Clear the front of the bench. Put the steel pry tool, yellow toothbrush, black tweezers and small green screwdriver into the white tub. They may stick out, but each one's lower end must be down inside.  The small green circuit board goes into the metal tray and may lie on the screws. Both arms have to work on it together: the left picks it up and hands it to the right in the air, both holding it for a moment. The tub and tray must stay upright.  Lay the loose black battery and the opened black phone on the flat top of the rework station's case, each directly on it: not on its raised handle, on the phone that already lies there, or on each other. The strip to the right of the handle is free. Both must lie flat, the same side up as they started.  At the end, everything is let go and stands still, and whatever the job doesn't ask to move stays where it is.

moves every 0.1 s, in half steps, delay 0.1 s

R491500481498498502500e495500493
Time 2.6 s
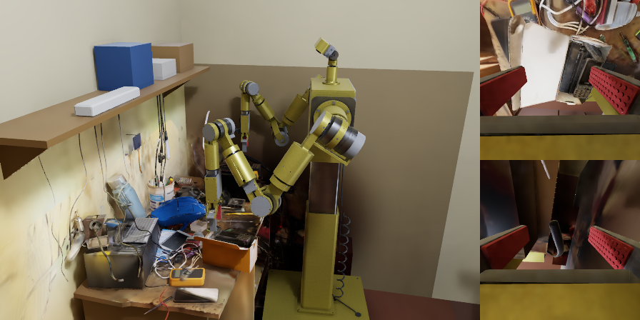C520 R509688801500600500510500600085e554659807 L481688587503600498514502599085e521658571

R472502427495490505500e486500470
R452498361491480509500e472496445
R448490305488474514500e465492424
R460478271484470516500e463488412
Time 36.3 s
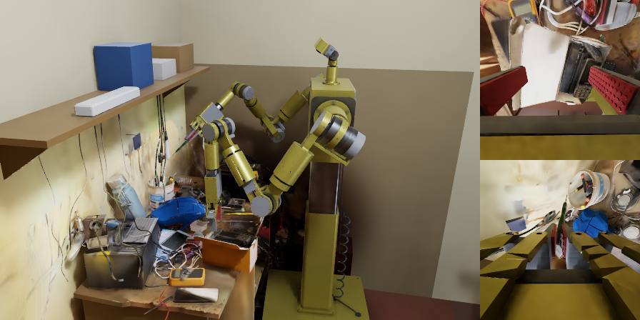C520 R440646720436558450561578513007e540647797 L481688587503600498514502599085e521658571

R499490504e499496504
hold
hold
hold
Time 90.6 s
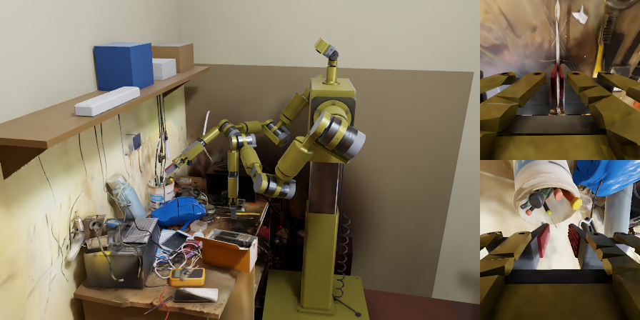C520 R414686716424555465528480406030e542652790 L495726678500600499505501600004e525657612

hold
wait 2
L498498500500496500500e500500500
L494494499502490500500e500500500
L489490495502482498500e498500498
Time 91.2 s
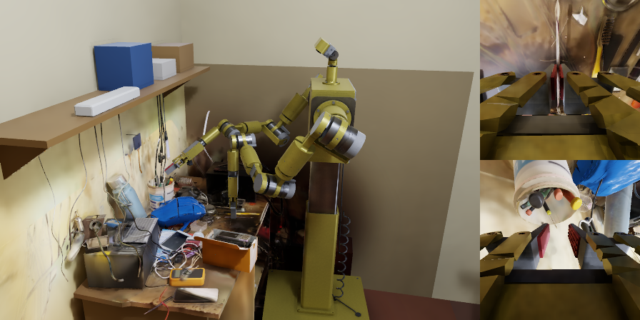C520 R414686716424555465528480406030e542652790 L494725679500600500503500600004e525657612

L485484494503470495500e496496499
L479478493505462495500e495498497
L476476489505454495500e495498497
L474472488505448493500e495496497
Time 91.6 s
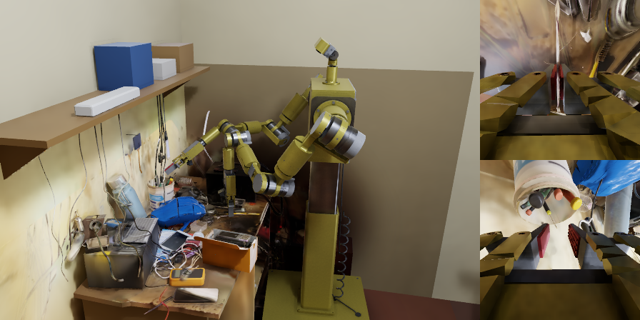C520 R414686716424555465528480406030e542652790 L492722677502600502483498599004e524656612

L471468484505444491500e493494497
L469466484507440489500e495494497
L469466482507436489500e495496497
L471466480506434487500e495496495
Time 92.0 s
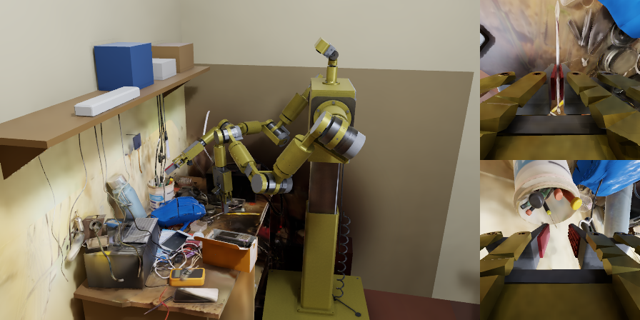C520 R414686716424555465528480406030e542652790 L485715673507599509438497578004e523655611

L473466480506432485500e495496497
L473466478506432483500e497496496
L474466475506434483500e497496496
L477468477506436483500e497498496
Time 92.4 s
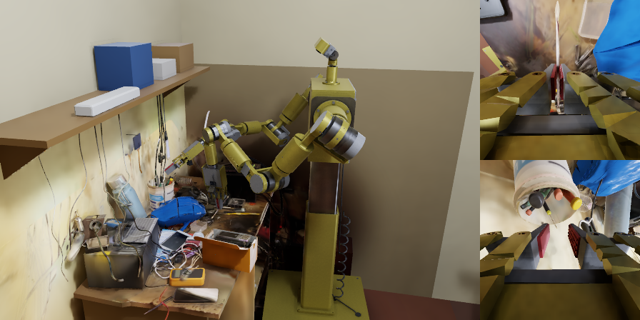C520 R414686716424555465528480406030e542652790 L479708668512598518407504536004e522654610

L479470479505438481500e498496498
L483472478505442481500e498496498
L485474480505446481500e500498498
L487478482503450481500e498496500
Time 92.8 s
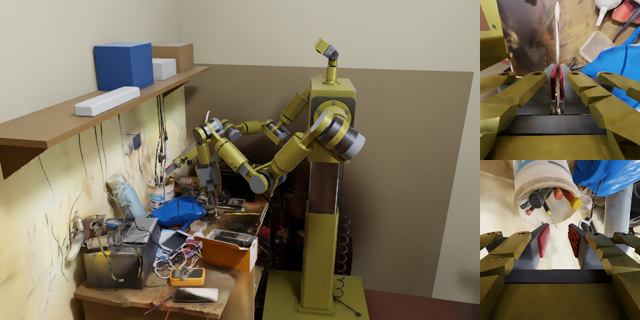C520 R414686716424555465528480406030e542652790 L475702664514595527401516496004e522654610

L488480484504456483500e500498500
L492484485504464485500e500498500
L494488489502472488500e500498500
L495490493503480492500e500498500
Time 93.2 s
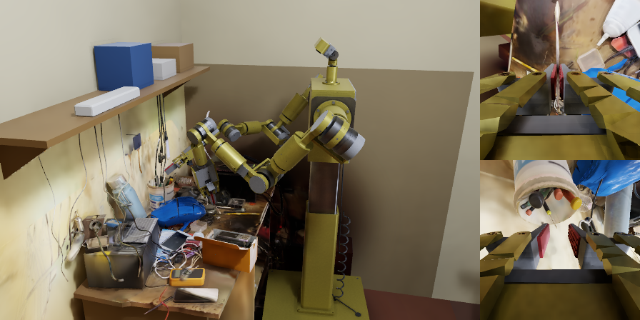C520 R414686716424555465528480406030e542652790 L473698660516592535411529464004e521653609

L497494494501488496500e500500500
Le500500500
hold
hold
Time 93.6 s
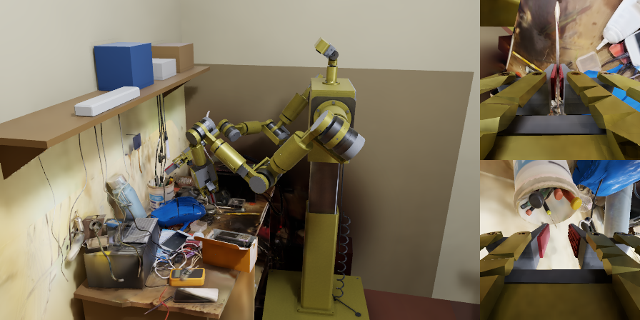C520 R414686716424555465528480406030e542652791 L472697659516591537416532456004e521653609

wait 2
R516496496495500493500e497496508
R554484484485498480500e496490527
R589478473480492471500e498488541
R580478477486492476500e497488533
R533490491495496491500e498494514
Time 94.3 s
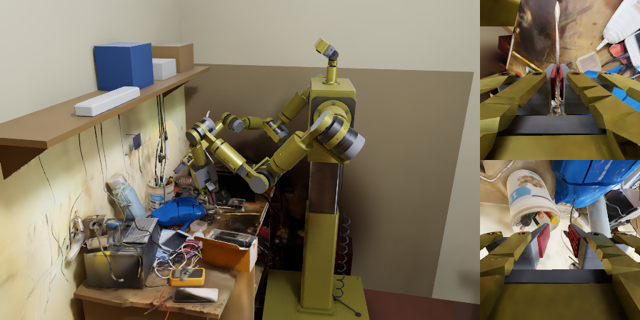C520 R426684712434562457527467410030e542650795 L472697659516591537416532456004e521653609

R504496499
hold
hold
hold
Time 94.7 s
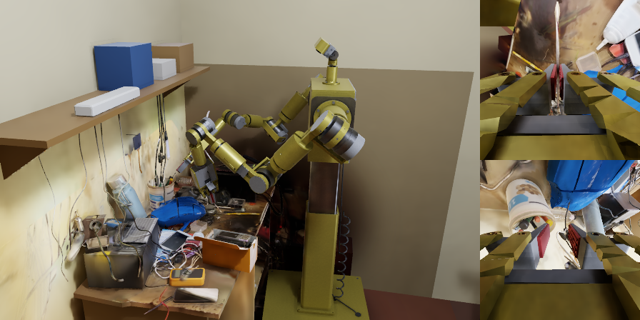C520 R430682711437563455527464411030e542650797 L472697659516591537416533456004e521653609

hold
R510506486493500497500e502504500
R538524454478498485500e510514503
R573542419460498471500e521524507
R597546399446500463500e530534512
R612540393439502456500e536538515
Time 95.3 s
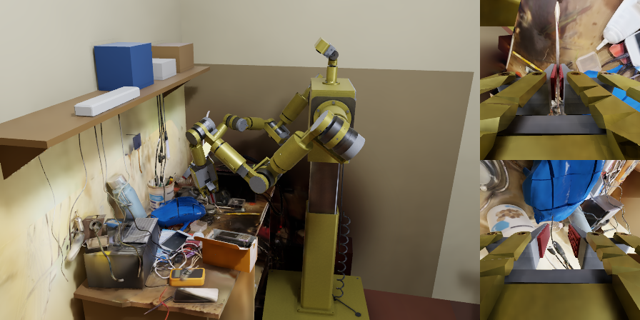C520 R440687698446559440521440422030e545653798 L472697659516591537416533456004e521653609

R612526405440504450500e538536515
R596514424447506453500e536532511
R571504447458508461500e532526510
R542504472474504475500e519516507
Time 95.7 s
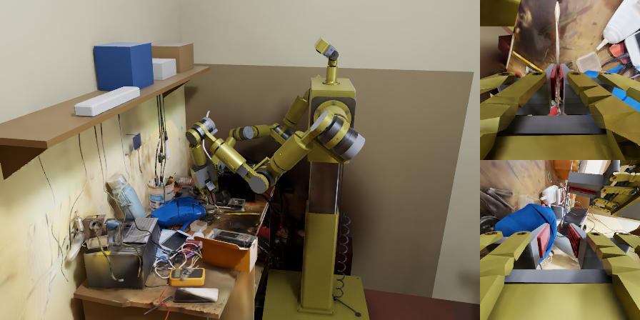C520 R462692679462544419492411455030e552660801 L472697659516591537416533456004e521653609

R515502490491502491500e507506503
hold
hold
hold
